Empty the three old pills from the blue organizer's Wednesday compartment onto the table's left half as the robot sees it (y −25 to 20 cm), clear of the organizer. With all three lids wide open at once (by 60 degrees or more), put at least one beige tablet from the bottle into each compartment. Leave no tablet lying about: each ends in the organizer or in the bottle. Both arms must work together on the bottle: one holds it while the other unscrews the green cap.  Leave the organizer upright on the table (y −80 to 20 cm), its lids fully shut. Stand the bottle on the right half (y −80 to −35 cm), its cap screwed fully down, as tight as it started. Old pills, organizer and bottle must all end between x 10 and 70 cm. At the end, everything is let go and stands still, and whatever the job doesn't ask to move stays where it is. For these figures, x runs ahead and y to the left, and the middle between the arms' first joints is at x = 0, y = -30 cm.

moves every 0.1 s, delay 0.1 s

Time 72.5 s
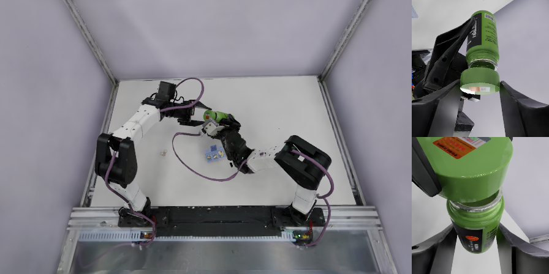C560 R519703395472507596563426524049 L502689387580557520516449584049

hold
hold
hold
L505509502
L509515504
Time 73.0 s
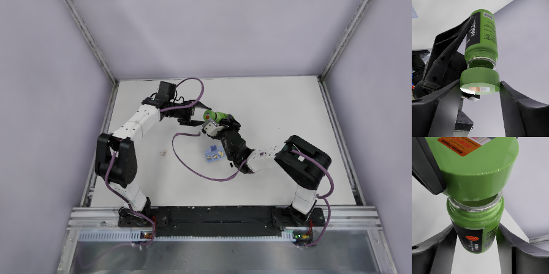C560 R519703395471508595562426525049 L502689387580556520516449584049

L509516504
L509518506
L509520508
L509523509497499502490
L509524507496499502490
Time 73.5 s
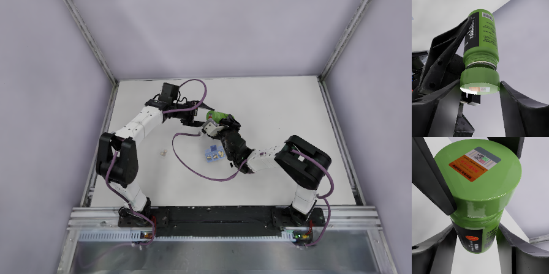C560 R519704395472508596562426525049 L506690388581555520516447583049

R500498500 L508522506496499502490
R498496499 L508518505498501502490
R498496499 L510516505500503502490
R498496499 L509513505502504502490
R498496499 L509513504502506503490
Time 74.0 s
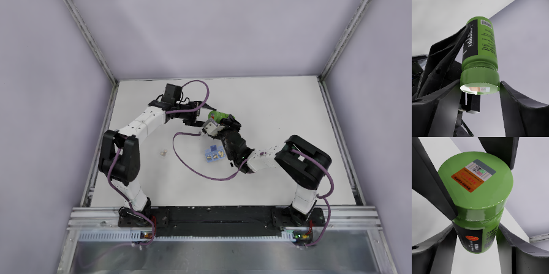C560 R520704395473509596562426525049 L507692389580556521515446583049

R497496499 L509514502503507503490
R497496499 L507514501502506503490
R496496499 L506514500501505503490
R496496499 L505514500499504503490
R496496499 L505514500499504503490
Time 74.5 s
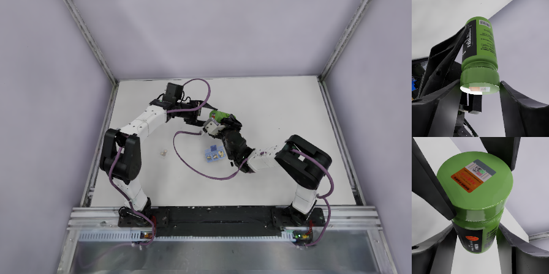C560 R521704396474509596563426524049 L508692390581555521518443580049

R496496499 L505514500498503503490
R496497499 L505514500498503503490
R497497499 L504514499497502502490
R496498499 L502513499498501503490
R496498499 L502513499498501503490
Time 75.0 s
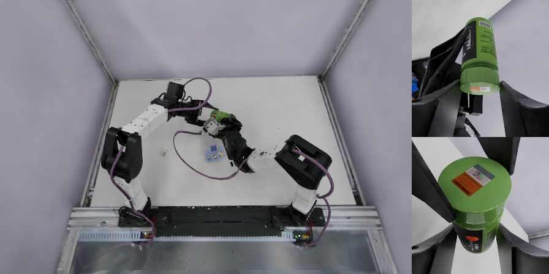C560 R521704396474509596563426523049 L509693390581555520520442579049

R496498499 L502513499498501503490
R496498499 L504511500495499502490
R496498499 L507510501493496501490
R496498499 L509509502491494500490
R496498499 L508508502495498501490
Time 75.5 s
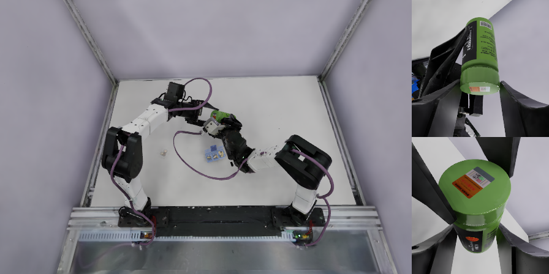C560 R521703396474508596563426523049 L510693390581556519519445581049

R497500499 L506507502500501503490
R497500499 L505507502504505504490
R497500499 L505507502507507505490
R496500499 L505507502504503503490
R496500499 L504508501499499501490
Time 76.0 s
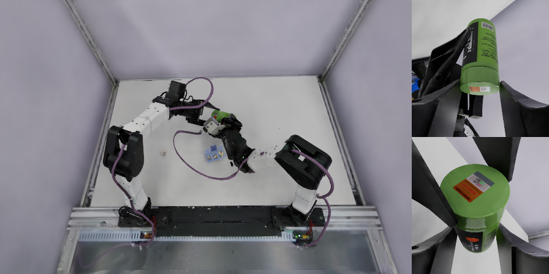C560 R521703396475508596564426523049 L510693390580557517523443579049

R496500499 L504507501498497500490
R496500499 L504508501498498500490
R496500498 L504508501
R496500498 L504508501
R496500498 L504508501
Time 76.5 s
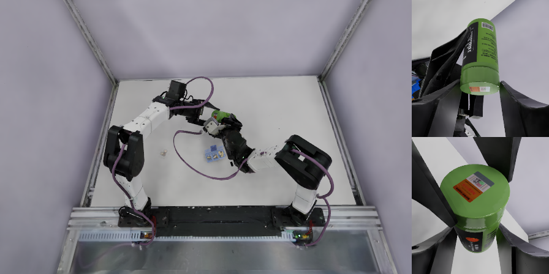C560 R521703396475508596564426523049 L510693390580557517523444579049

R496500498 L504508501
R496500498 L504508501
R496500498 L504508501
R496500498 L503507501504504503490
R496500498 L502505500510509505490
R496500498 L502505500515514507490
R496500498 L502506499517517508490
R496500498 L502506499519519509490
R496501498 L502507499520520509490
R497501498 L501507498520521510490
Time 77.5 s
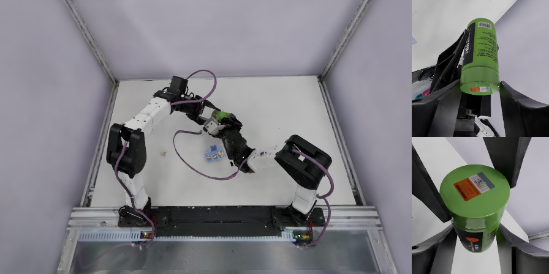C560 R521703396474507596564426523049 L510692390579560513542432560049

R497501499 L501507498521521510490
R497502498 L501507498521521510490
R497502499 L501508498521521510490
R498502499 L501508497520521510490
R499502499 L501508497520521510490
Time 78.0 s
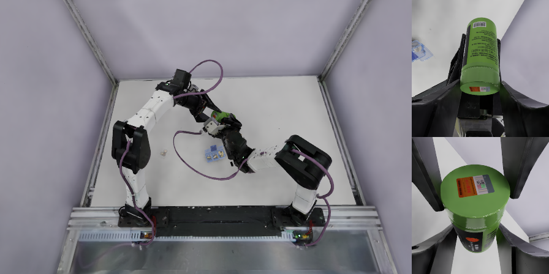C560 R520703396473507596564427523049 L510692390575565510559426533049

R499502499 L501508497519521510490
R499502499 L501508497519521510490
L501509498519521510490
R500502500 L501509498520521509490
R501502500 L501509498520521509490
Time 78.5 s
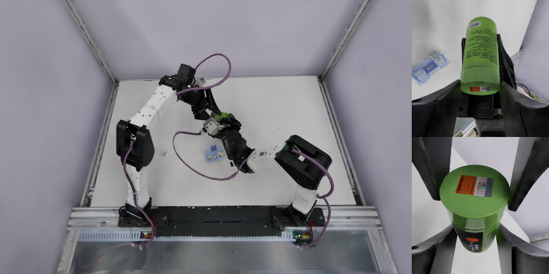C560 R520703396472507596564427524049 L509692390571570508570429500049

R502502500 L501509499520521510490
R502502501 L502509499519521510490
R503502501 L502509499519521510490
R503502501 L501509499519522510490
R503501501 L501509499520522510490
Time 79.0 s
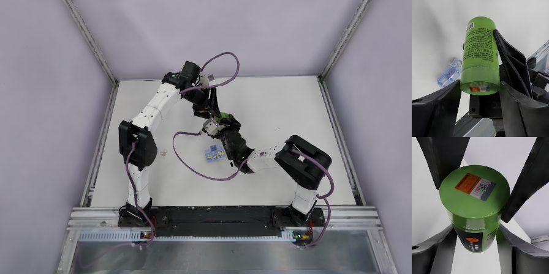C560 R519703396472507596564427524049 L509692389565575510573441466049

R503501501 L500509499514517508490
R503502501 L500509499511513506490
R502502501 L498508499508511505514
R503502501 L498507499507509505514
R502502501 L497507499506508505513
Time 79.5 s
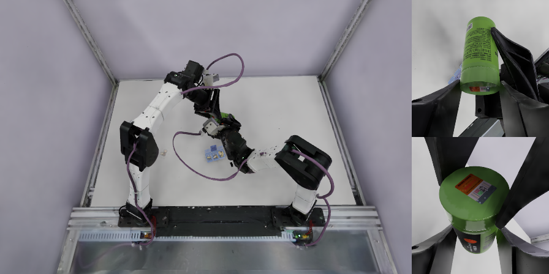C560 R518703395469507595563426526050 L510693389563577509571447454061

R507502502499504500490 L496503501504504503500
R511504504499506500490 L495501504
R511504504499506500490 L496500503
R510503504499505500490 L496500503
R508503503499504500490 L496499503
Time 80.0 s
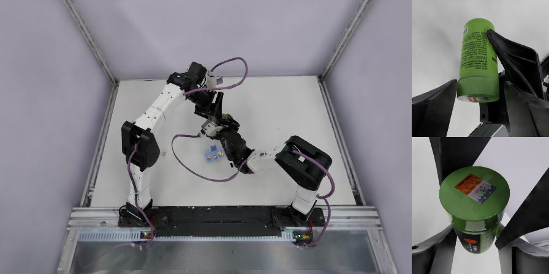C560 R518702395469507595562426526050 L510694388562578509570450450062

R506503502499503500490 L496499503
R504503502 L497499502
R503503501
R502503501
R501503501
